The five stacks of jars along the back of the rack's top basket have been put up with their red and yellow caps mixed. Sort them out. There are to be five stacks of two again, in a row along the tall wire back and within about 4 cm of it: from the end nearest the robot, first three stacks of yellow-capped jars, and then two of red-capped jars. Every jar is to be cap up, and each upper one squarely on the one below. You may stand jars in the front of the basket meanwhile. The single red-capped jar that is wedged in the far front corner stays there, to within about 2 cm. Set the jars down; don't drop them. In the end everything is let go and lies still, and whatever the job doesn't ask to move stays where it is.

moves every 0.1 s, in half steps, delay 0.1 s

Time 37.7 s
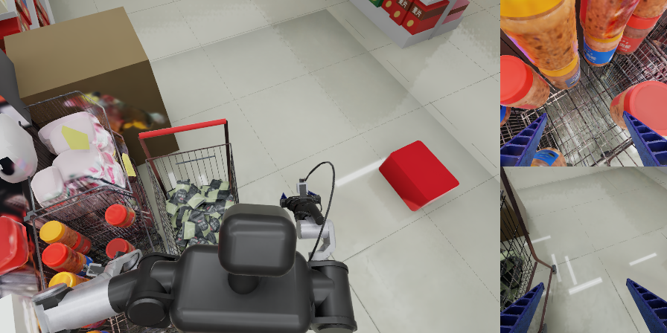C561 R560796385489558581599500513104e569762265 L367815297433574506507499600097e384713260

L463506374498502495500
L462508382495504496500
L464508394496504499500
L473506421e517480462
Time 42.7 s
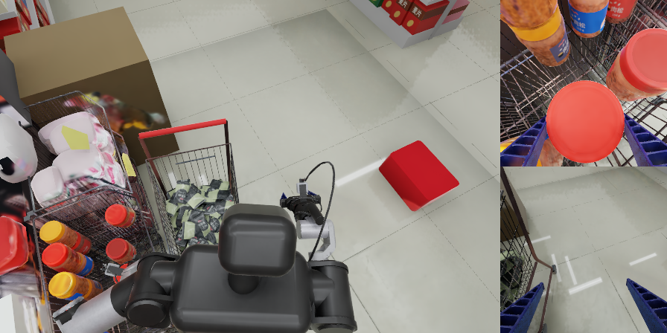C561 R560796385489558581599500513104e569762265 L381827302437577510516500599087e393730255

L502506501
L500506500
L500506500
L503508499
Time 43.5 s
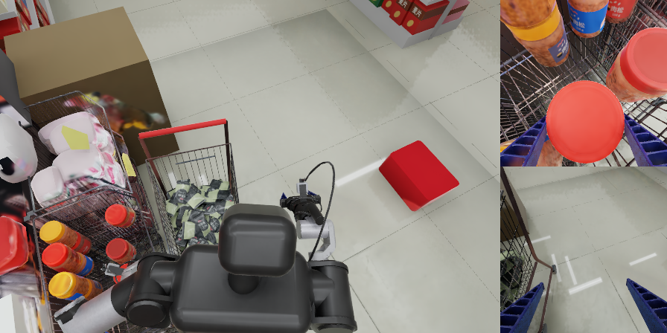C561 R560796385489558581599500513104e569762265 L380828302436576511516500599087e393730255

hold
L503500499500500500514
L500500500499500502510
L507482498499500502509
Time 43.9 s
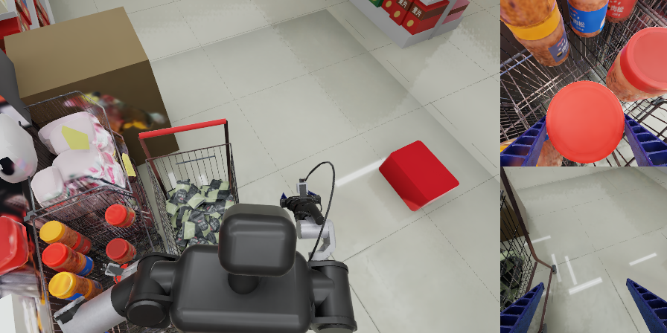C561 R560796385489558581599500513104e569762265 L380828302436577510516500599092e393730255

L513464499
L509444499
L501432498
L478414491501500498500
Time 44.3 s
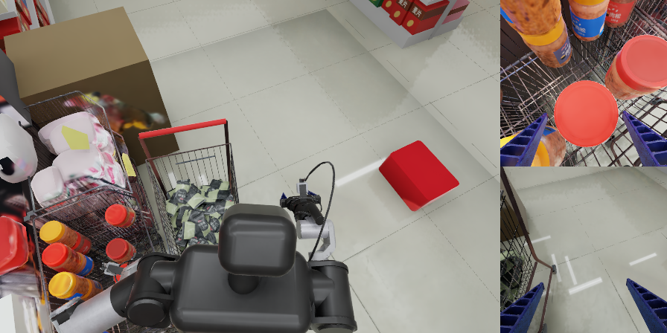C561 R560796385489558581599500513104e569762265 L382818302436576510516501599097e389722254

L459400484
L431406478501502496500e466350487
L417418470500502494500e483332489
L399424461499498497500
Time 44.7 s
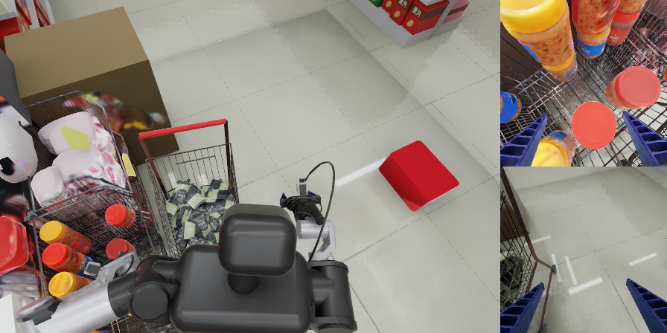C561 R560796385489558581599500513104e569762265 L372802298440579511517499599097e384701253

L397428462499500497500
L399436463496500499500
L402440464
L425456477500498500500e527458474
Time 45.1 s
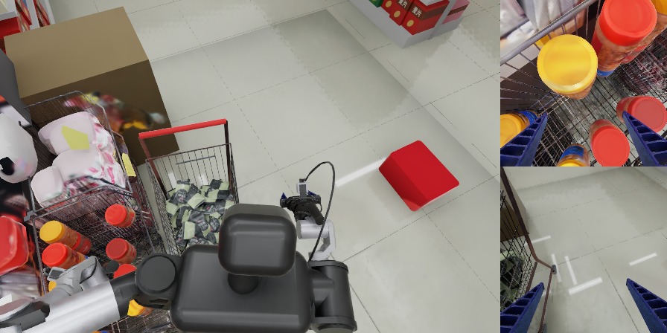C561 R560796385489558581599500513104e569762265 L352787291443582510518500598097e389674248

L443468480
L469482492
L487494495
L496498499
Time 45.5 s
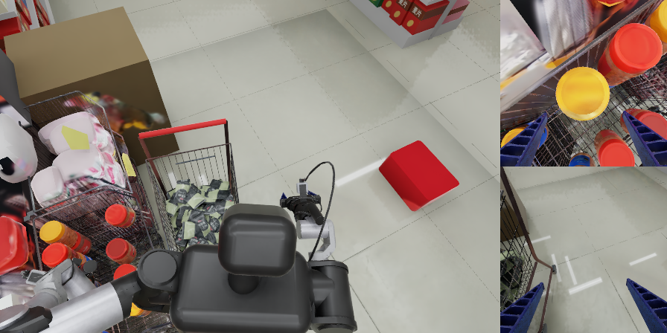C561 R560796385489558581599500513104e569762265 L345784288443582510517500599097e392670246

L496498499
L496498499
L497500497
hold
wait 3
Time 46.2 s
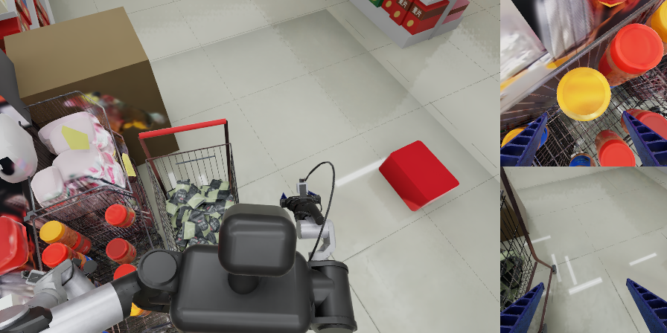C561 R560796385489558581599500513104e569762265 L345784288443582510517500599097e391671246

L487518501
L474536501
L471544504
L472544506
L476536506
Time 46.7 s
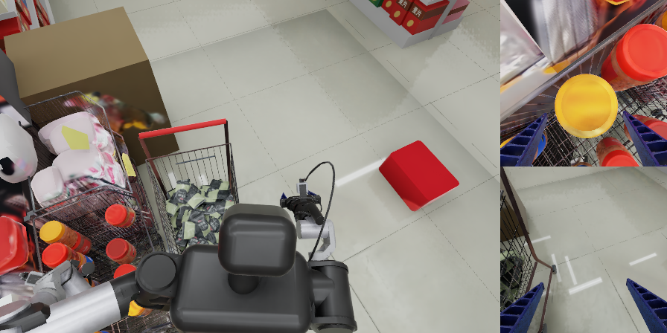C561 R560796385489558581599500513104e569762265 L339792288443582509516500599097e388675249

L481526504
L490514503500500500460
L499504504500502500460
L501502503500502500460
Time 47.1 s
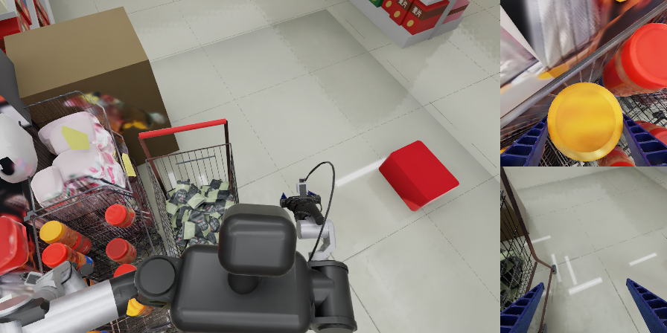C561 R560796385489558581599500513104e569762265 L337795289443582510516500599085e386678251

L502502501500500500460
L502502501500500500460
hold
hold
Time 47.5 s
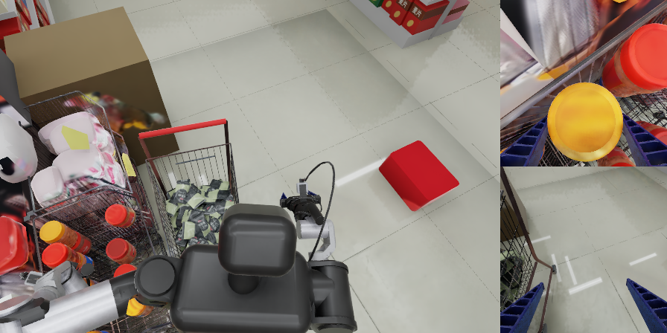C561 R560796385489558581599500513104e569762265 L337795289443581510517500599085e387678250

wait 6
L518496492
L533492483501502498490
L547486473501504498490
L553482469
L573482455498506499490
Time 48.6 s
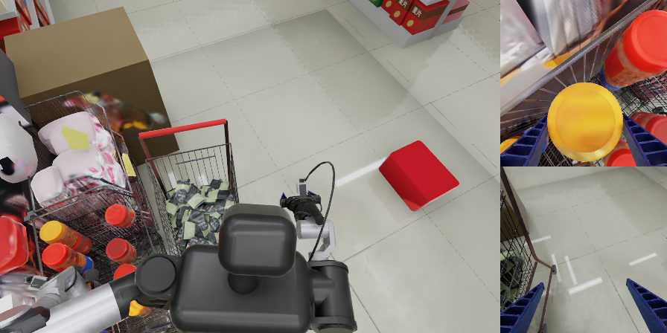C561 R560796385489558581599500513104e569762265 L345793284443582511518500598085e391677243

L585482447498508499490
L573526445500508500490e551532423
L553568452500510500490e540574430
L523602468501508496490
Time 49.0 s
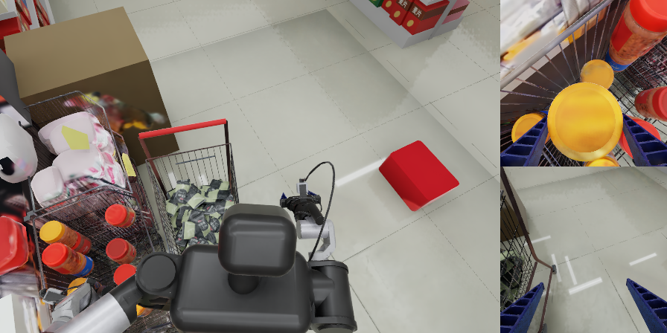C561 R560796385489558581599500513104e569762265 L359797273444581515525500597085e399682231

L493612480501508498490
L473604481500506500490
L468594477498506499490
L466564478
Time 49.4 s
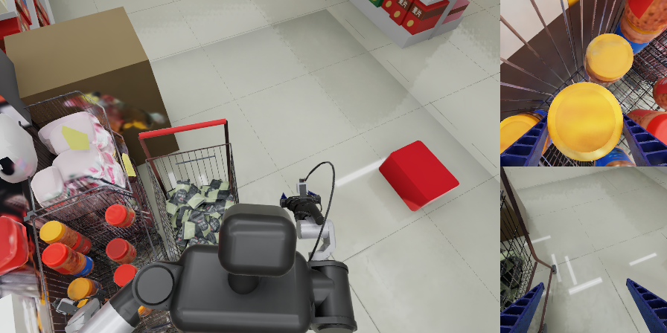C561 R560796385489558581599500513104e569762265 L357816270446582518530499595085e401698227

L468540483499504502490e510542497
L479518492e510522495
L491504496
L497498503
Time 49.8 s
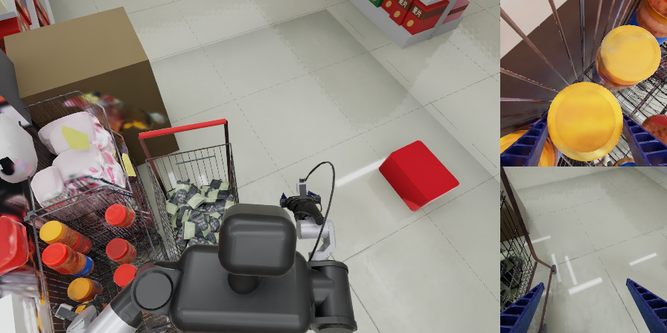C561 R560796385489558581599500513104e569762265 L352824267446582518532500595085e402706227

L497498503
L497498503
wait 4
L500504500
L500508500
L503508499
L503508497
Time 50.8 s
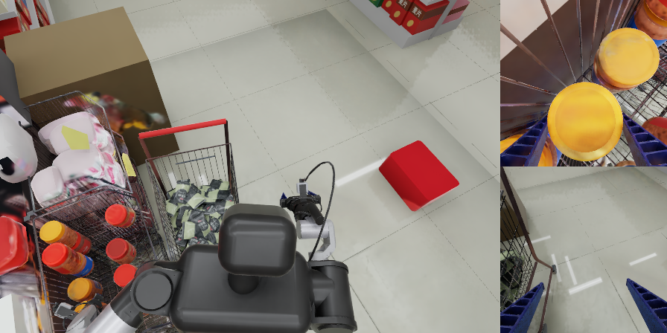C561 R560796385489558581599500513104e569762265 L352824268445581519532500595085e402706227

L503510497
L503510497
L500500500
L500500500
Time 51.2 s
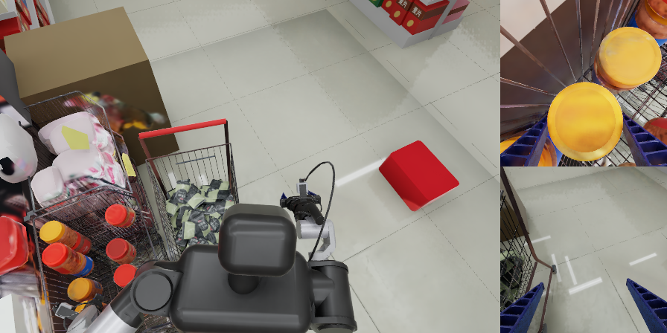C561 R560796385489558581599500513104e569762265 L351825268445581519532500595085e402707227

L503500499
L503500499
hold
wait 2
L503500499499500502514
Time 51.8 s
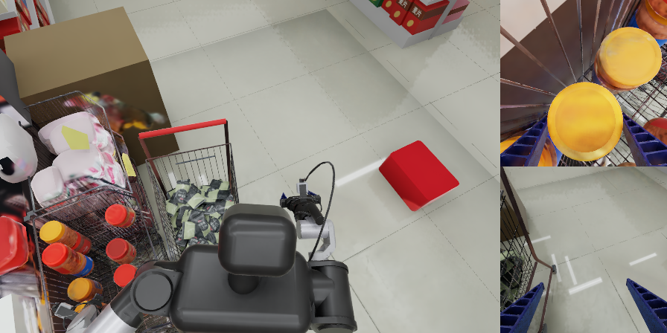C561 R560796385489558581599500513104e569762265 L351825268445582519532500595085e402707227

L503500499499500502513
L512482496500500500511
L523462492
L522436498
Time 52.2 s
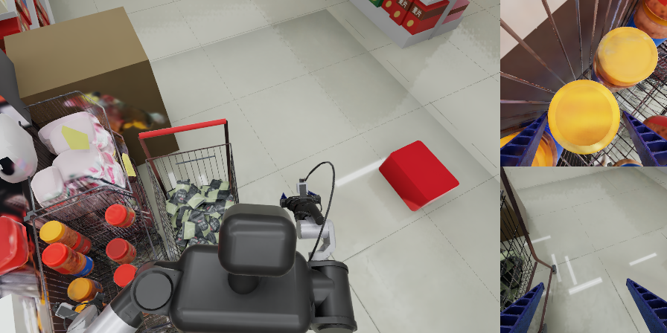C561 R560796385489558581599500513104e569762265 L353821267445581519532500595096e402703226

L520420510
L494414549503502503500
L471416579502502505500e468446533
L454426602503504510500
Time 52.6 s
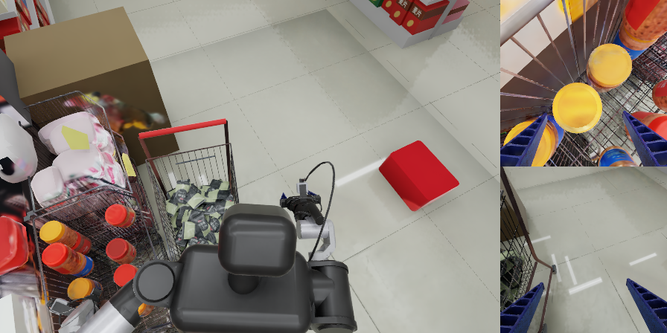C561 R560796385489558581599500513104e569762265 L353805275444581519532500595096e399691229

L449436604503502510500
L445442607503502508500
L445444609503504508500
L440446605503504510500
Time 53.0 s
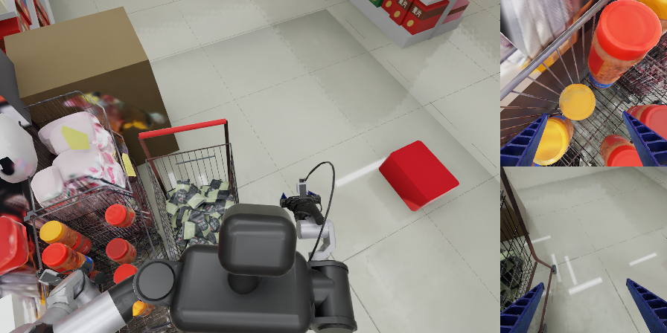C561 R560796385489558581599500513104e569762265 L342793297440577521534500594096e390685242

L439448607503502510500
L438460611503502510500
L436468615505504510500e471510579
L439486603503502508500e476516579
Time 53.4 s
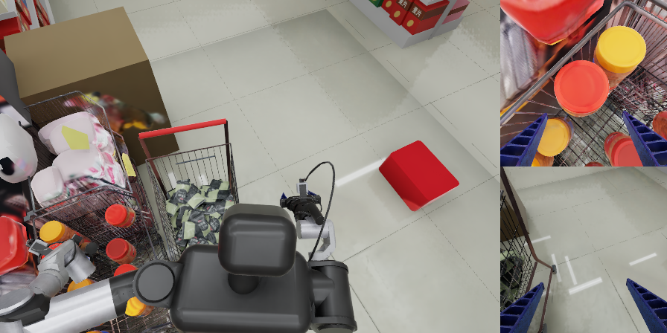C561 R560796385489558581599500513104e569762265 L332785316437574524535500594096e383682257

L444500594502502507500
L456502573502502507500
L466502549
L482504519
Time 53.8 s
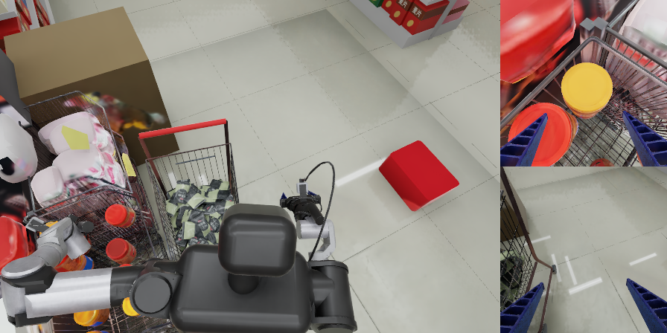C561 R560796385489558581599500513104e569762265 L322786335435571526537500593096e380684274

L491498507
L497500497
hold
hold
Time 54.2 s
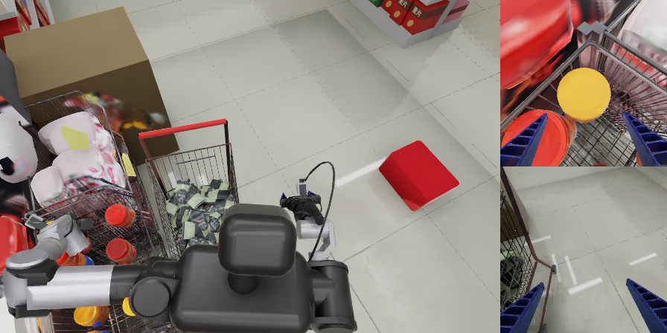C561 R560796385489558581599500513104e569762265 L321786336434571526537500593096e379685277

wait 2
L483518504
L469534509
L463536513
L466538515
L473530513
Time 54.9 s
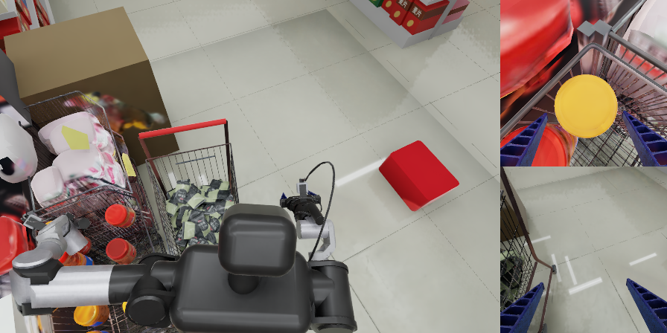C561 R560796385489558581599500513104e569762265 L315792337434571526537501593096e379692278

L479522511
L489512506502500501460
L497504501500500500460
L500500500500500500460
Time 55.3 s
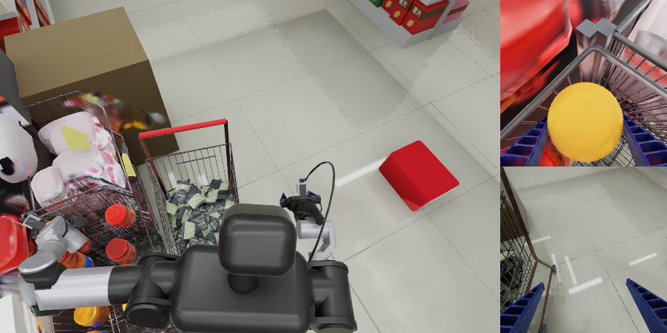C561 R560796385489558581599500513104e569762265 L312795339434571526537500593084e379699278

L500502500500500500460
L500502500500500500460
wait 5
L514490508500498500490
L527480515500494500490
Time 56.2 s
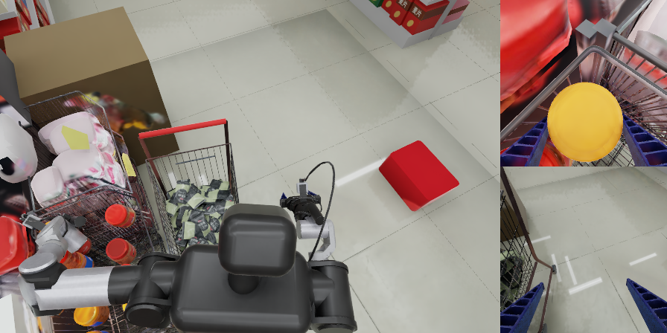C561 R560796385489558581599500513104e569762265 L312795339434571525536500593084e379699278

L546470526500492500490
L559462531502488501490
L584464520502482501490
L602466503500476500490
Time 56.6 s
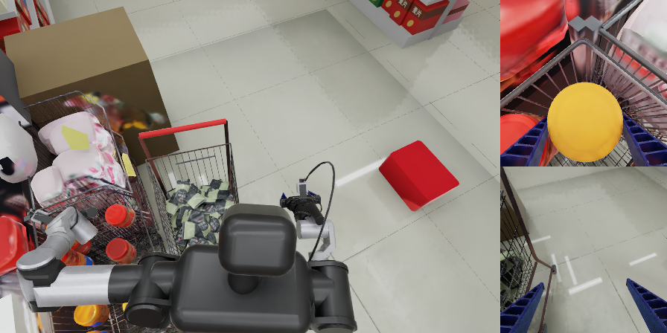C561 R560796385489558581599500513104e569762265 L324789342431570517525500597084e379695281

L605478472501474498490
L598484452502474501490
L580494422497472501490
L567498410501472498490
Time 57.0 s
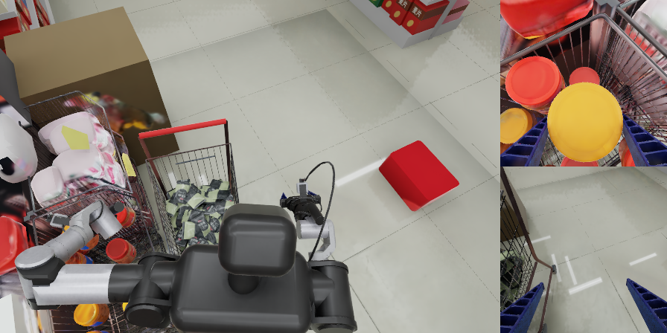C561 R560796385489558581599500513104e569762265 L344786332429570502503500600084e379693280

L546498398500472500490
L535494393497474501490e499486463
L528496389498474499490e501494449
L525500385500474500490
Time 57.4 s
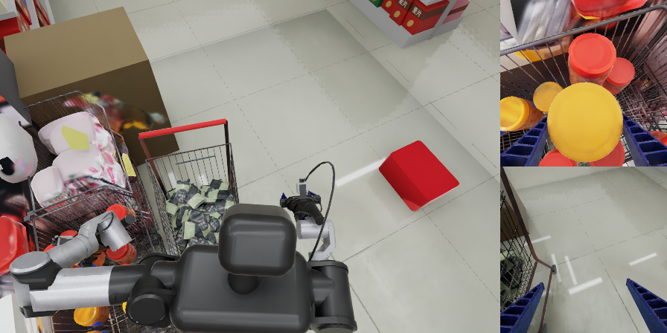C561 R560796385489558581599500513104e569762265 L351786312430570489485500599084e379691276

L521498386497474501490
L521498386498472499490
L520496388500472500490
L519496385500472500490
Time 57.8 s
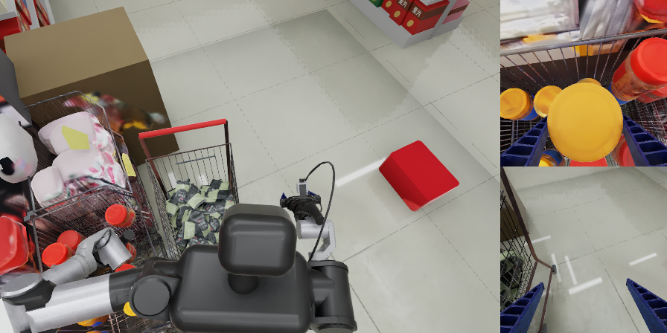C561 R560796385489558581599500513104e569762265 L356786286434570474463500593084e381690260

L521498386500472500490
L519500385500472500490
L519502385500472500490
L519502385499470502490
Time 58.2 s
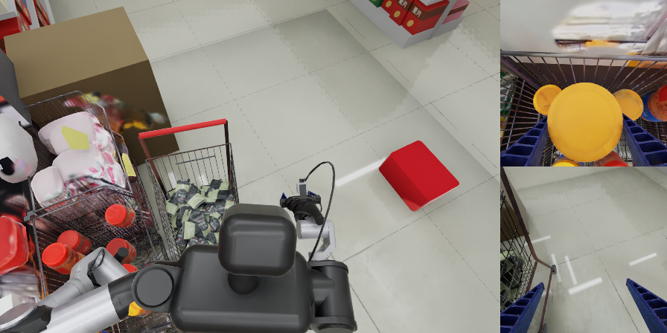C561 R560796385489558581599500513104e569762265 L360786265440571463447500585084e386689247

L515510396499470502490
L511518406498470499490
L502522434498476499490
L496526460499482502490e512528481
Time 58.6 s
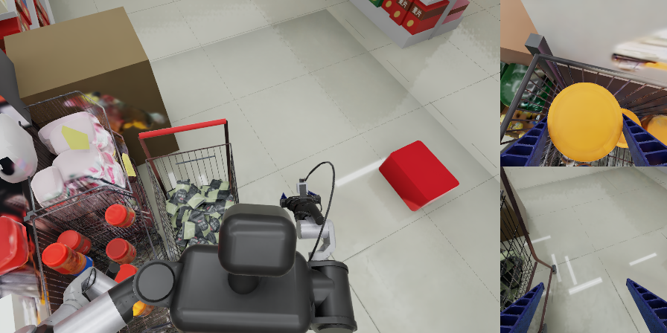C561 R560796385489558581599500513104e569762265 L363790243450571449429501570084e392688237

L495516485499492502490e507524488
L498504495
hold
hold
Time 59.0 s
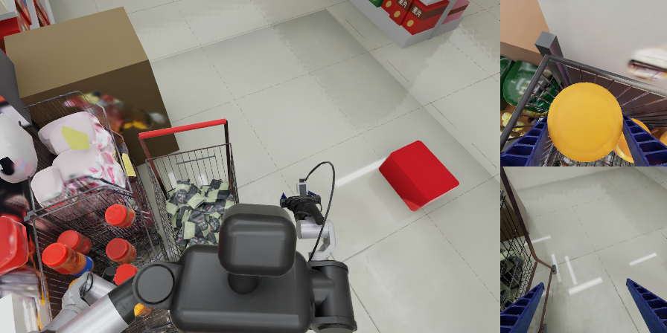C561 R560796385489558581599500513104e569762265 L362792241452570448426500568084e393691235

hold
L496502499
L494506498
L496508499
L496508500
L496508500
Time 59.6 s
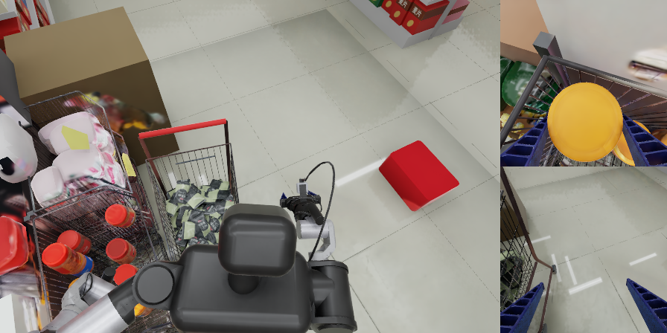C561 R560796385489558581599500513104e569762265 L361793241452570447426500568084e393692235

L496508500
L498506499
L500506500
L500506500
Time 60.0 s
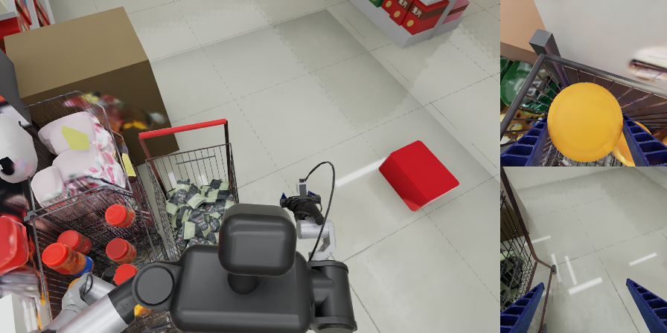C561 R560796385489558581599500513104e569762265 L361795241452570447426500568084e393693235

L500506500
L500506500
L500508500
L500508500
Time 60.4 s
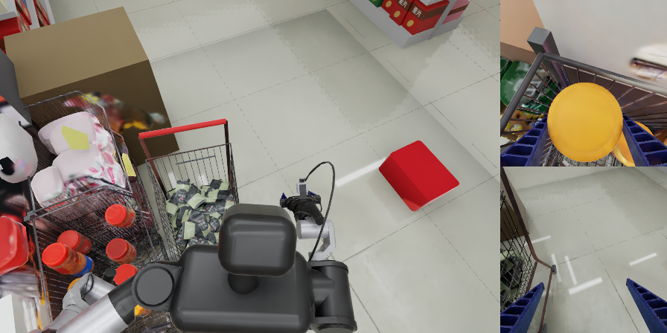C561 R560796385489558581599500513104e569762265 L361795241452570447427501568084e393694235

L500500500
L500500500500500500490
L502500501
hold
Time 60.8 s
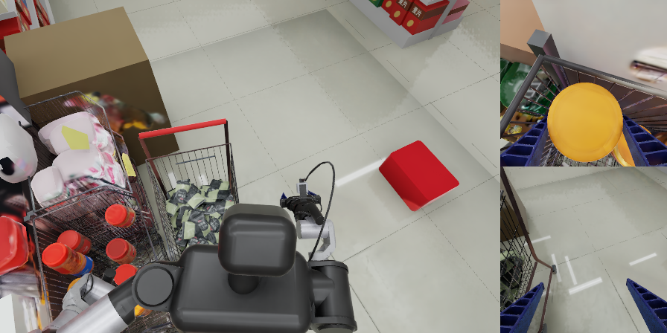C561 R560796385489558581599500513104e569762265 L360795240451569447426500568084e393694235

hold
hold
L500500500500500500514
L500500500502500501514
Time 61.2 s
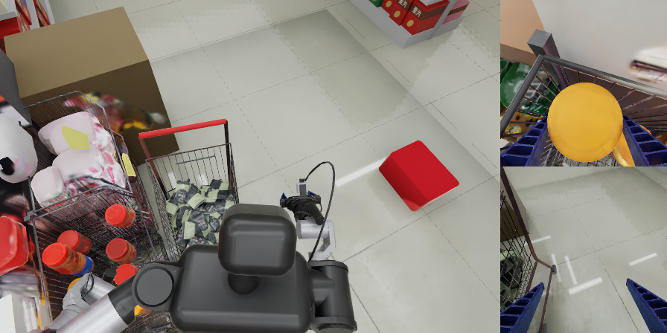C561 R560796385489558581599500513104e569762265 L360795240451569447426500568084e393694236

L510484513502500501513
L523470524
L528454539500504500500
L531444548500508500500
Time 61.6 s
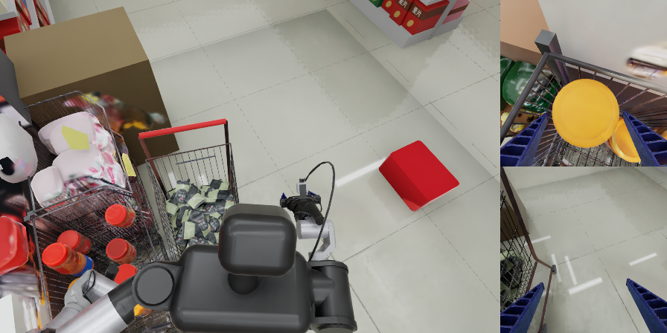C561 R560796385489558581599500513104e569762265 L363791243451569447427500568097e392692236

L505442575503516499500
L481442598503524499500
L456454612502532501500e469468559
L448472613502536501500e469472563
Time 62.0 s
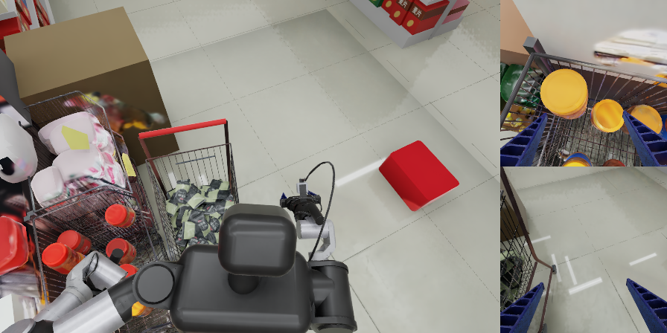C561 R560796385489558581599500513104e569762265 L362779263444570456439500579097e388687244

L439484612502536501500
L439492612502534501500
L439498613502534501500
L439504613502536501500
